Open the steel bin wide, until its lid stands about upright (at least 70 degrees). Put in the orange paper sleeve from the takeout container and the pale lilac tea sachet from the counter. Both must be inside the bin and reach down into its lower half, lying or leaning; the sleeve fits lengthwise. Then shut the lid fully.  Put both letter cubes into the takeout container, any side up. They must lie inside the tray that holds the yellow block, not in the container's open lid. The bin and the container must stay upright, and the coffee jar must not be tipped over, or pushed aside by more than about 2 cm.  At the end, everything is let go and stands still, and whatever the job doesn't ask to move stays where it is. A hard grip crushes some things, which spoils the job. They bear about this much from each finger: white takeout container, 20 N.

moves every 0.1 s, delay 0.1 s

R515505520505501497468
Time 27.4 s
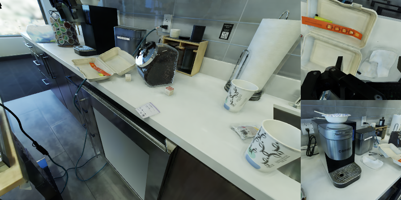C534 R409513425516597516414506551088e331429318

R529510541510501494468
R543516559514502492460
R550521567515503492460
R554522571516503492460
R558519573516503491460
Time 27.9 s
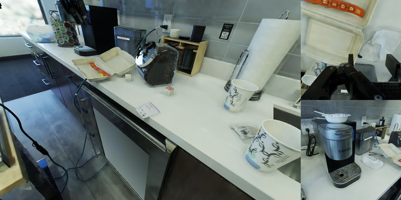C534 R418517440524592530415505552052e338428326

R559517574516503491460
R559516575516504491462
R559516576517503491471
R559516576517503491481
R556516573515502492490
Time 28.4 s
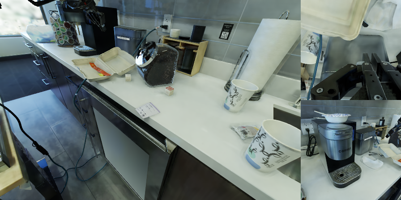C534 R436523465534581548417503556006e354431345

R554514569513502493500
R547510560509502495500
R540506552506501497500
R530500542504501498500
R524495534503501498500
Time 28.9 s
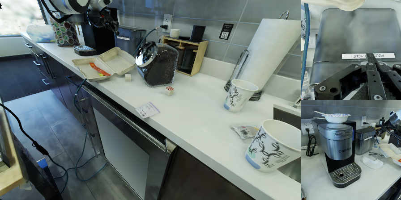C534 R451529484540573556418500557000e367440362

R516494523
R511495514
R508496508
R506497504
R505498503
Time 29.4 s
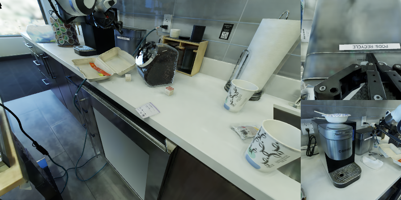C534 R454528491540571558418500557000e371444367

R505499502
R504499502
R503500502
R502500501
hold
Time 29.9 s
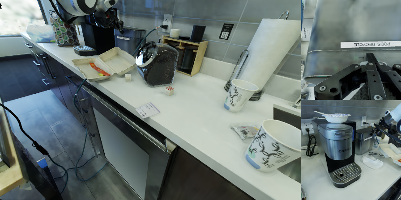C534 R455528492541571557419500558000e371444367

hold
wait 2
R501496501
R503491502
R504487503
R504485503
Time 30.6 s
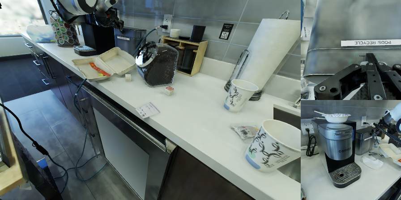C534 R456527492541571557419501558000e371445367

R503484502
R502481501
R502478502
R501476503
R503473507
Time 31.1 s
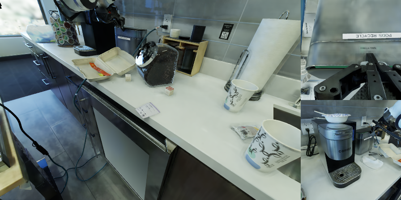C534 R458523493542571556419501559000e371445367

R505472511
R509469516
R512468521
R516464527
R520463533502498500500
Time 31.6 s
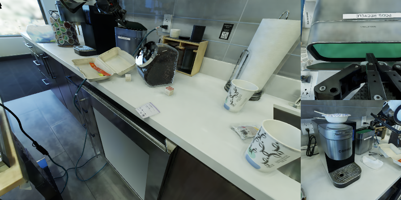C534 R461513497542572556419502559000e371445368

R524468539504498499500
R527473543505498498500
R528483546505498498500
R528491548504497499500
R521497538503497499500
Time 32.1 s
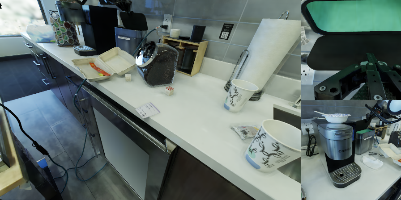C534 R468502508544569557420502560000e375451374

R513499528503497500500
R496500501502496501500
R480499477500495502500
R470503454500497507514
R464507436501500512500
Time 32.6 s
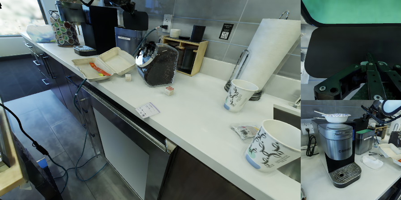C534 R471503512544569558420501559001e378457377

R466517421503506522512
R469527412505512530500
R473536408506517536512
R475542407505519539511
R475543410505520540518
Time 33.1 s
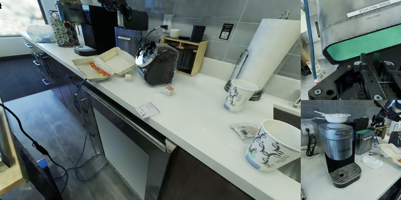C534 R467511488528578556434474570022e375445363

R475541413505521540510
R476539416504522539516
R477538418503523539508
R478537419501524539512
R479536420500525540505
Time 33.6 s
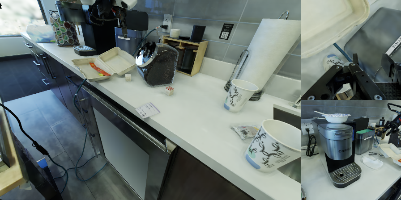C534 R465528458502584554477448582044e375439352

R481536421498526540506
R482535423497526540500
R484535426495526539500
R486535429494526539500
R488537432494526540500
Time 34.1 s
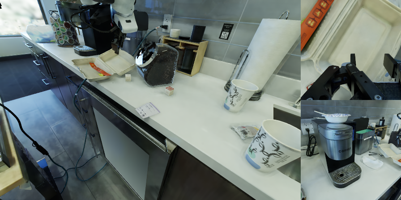C534 R461544426475583551529457585051e379440345

R490539434493526540500
R492539436493527541500
R496538438493527541500
R500525462496519529500
R504513484500512516500
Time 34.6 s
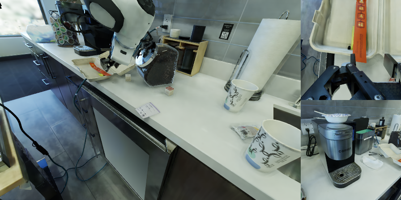C534 R457559396452572551568494573051e389445341

R504502504502506507500
R503494514503504503500
R502491515503503501500
R502492512504503501500
R501494508503502501500
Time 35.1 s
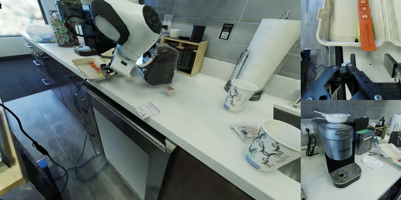C534 R458562393449568553573502569051e394449340

R500497504
hold
hold
hold
hold
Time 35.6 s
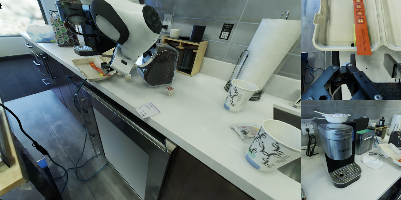C534 R458561395449567555574501568051e394449340

hold
hold
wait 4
R495506503
R490512508
R488516511
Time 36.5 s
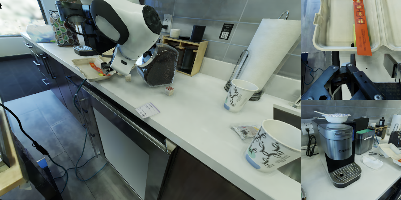C534 R458561395449566555574501568051e394449340

R488518513
R491519512
R493518511500501497500
R497514507500501496500
R500510504500501496500
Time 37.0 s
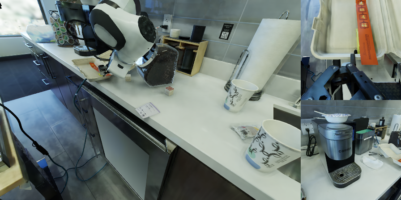C534 R452565399447564555573503568051e394450341

R502507502500501496460
R502506501500501496460
R503506501500500496460
R502506501499500496462
R501505501499500497471
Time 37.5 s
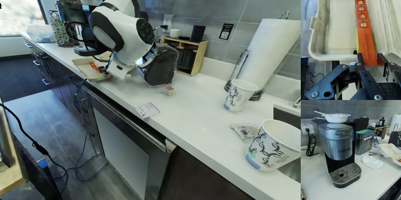C534 R452566400447564556574502568028e394450341

R501504500499500497473
R500483499499500498473
R500462498499500498473
R501441503501499496490
R501425509503498494490
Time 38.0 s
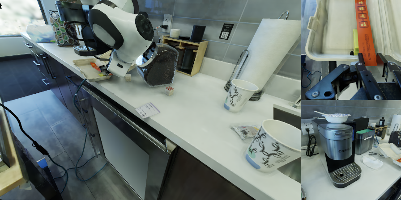C534 R454564401450566556573499568027e392448341

R501417523507495488490
R502415535510493482490
R503418547514490477490
R506422553515488473490
R509427555516488470490
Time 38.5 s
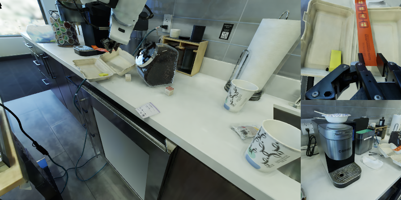C534 R458536413461569561566475571027e380439340

R512430556516488468490
R514432558517487466490
R516432560516487465490
R518434563516486463490
R520436566515486462490
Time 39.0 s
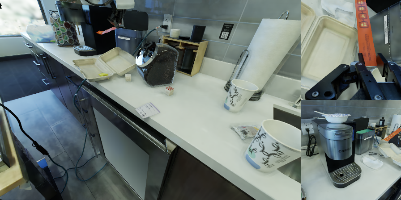C534 R463511436482568571535437569027e369434341

R521440570514486460490
R523443573513486458490
R524447576512487456490
R526450579512487455490
R528454581512487454490
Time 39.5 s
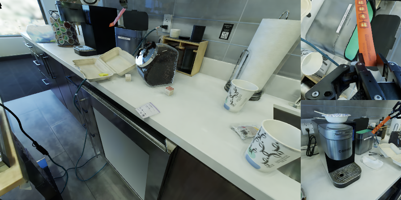C534 R468489461505559581485420559027e367434345

R530456583512486454490
R526469561509490467490
R522481539506493481490
R518490520503496492490
R514491510503497496490
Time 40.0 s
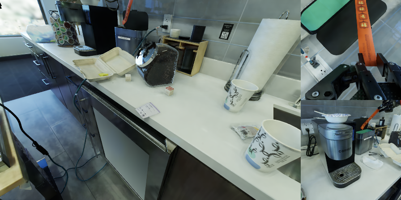C534 R473478483518545587445431547027e372438353

R510491508502498498490
R508492506502498498490
R506494506
R504497504
R501499503
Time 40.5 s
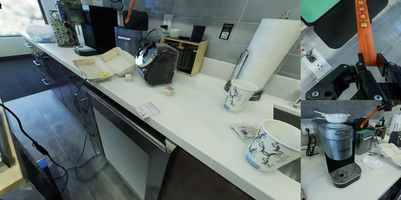C534 R476476484519543588443432546027e374440354

R498500502
R497500501
R496500500
R497500499
R498500498
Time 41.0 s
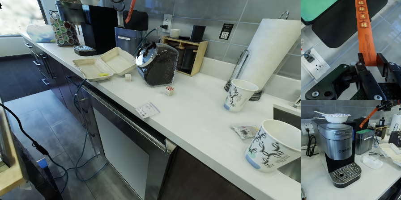C534 R477476485518542589442432544027e375441355

R498501498
R498500498
R498500498
R498500498
R498500498
R498516506494499500490
R497532514488498500490
R497547522482498499490
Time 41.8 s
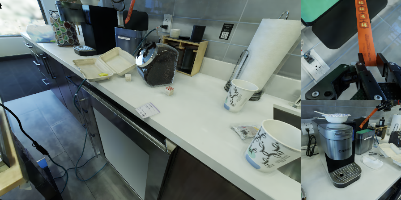C534 R476477486517544588441433545027e375441356

R499555528480498500490
R501556532480498500490
R504555533481498499490
R507554533481498499490
R508553533481498499490
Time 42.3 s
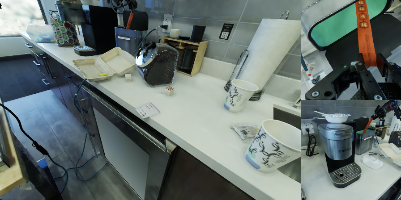C534 R472497493513565575438446557027e379447363

R508552534480499498490
R508551535480499498490
R507545534483499497490
R507539532485499497490
R508533528487499497490
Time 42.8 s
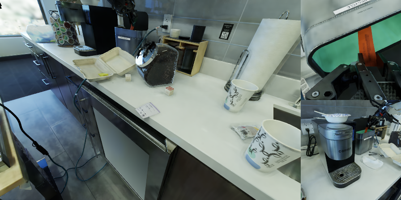C534 R471516502510581558434462565027e384460376

R508528525488500497490
R508518520492501497490
R507509517496501497490
R505504513498502497518
R504501510499502497518
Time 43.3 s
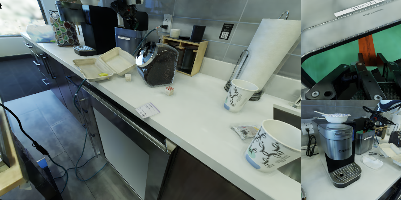C534 R472525507508587549432469567027e388473384

R503500508499502497518
R501500507498502498511
R498485498502502496500
R498484496503501496500
R497468484507501494500
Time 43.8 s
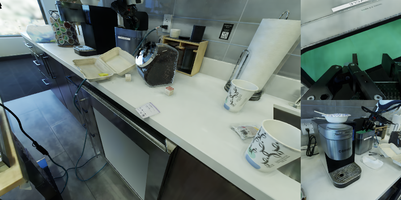C534 R473524509511587549432470568045e388475385

R495466459506503494488
R491466436504505495488
R487481412498507498473
R483497396494510501482
R480519389492512502474
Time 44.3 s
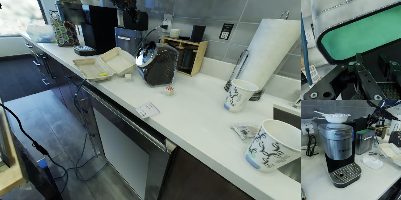C534 R477512497521583551435472571027e383460377

R480532390491513501484
R479542394491514500489
R478546398492515499500
R477548403493515498495
R477549407493515498500
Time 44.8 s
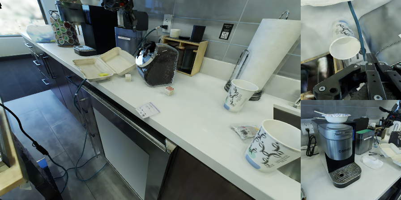C534 R479523463528589536450482584002e374444363

R477550410493515498500
R477550413494514498500
R478550415495514497500
R478550417495514497500
R478550418495514497500
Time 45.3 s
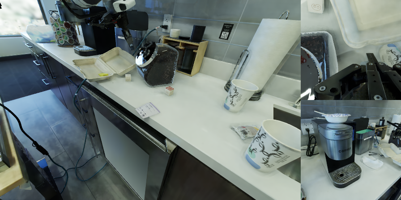C534 R480543432536592517468495595000e370439356

R478549420495513498500
R477533445498508499500
R478518470501504499500
R479505491504500500500
R480499500504499500500
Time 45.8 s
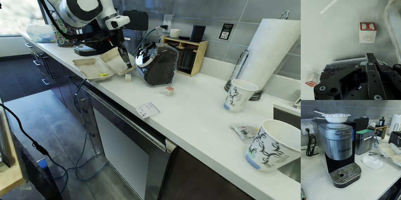C534 R479557408540592503482504598000e370438354

R481498501504498500500
R481498499504498500500
R482500497503499501500
R483503494
R487506494
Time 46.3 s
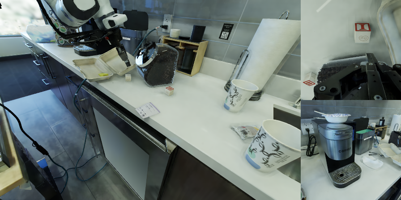C534 R477556410541591507482501598000e368437352

R492506496
R497505498
R501503500
R503502501
R503501501
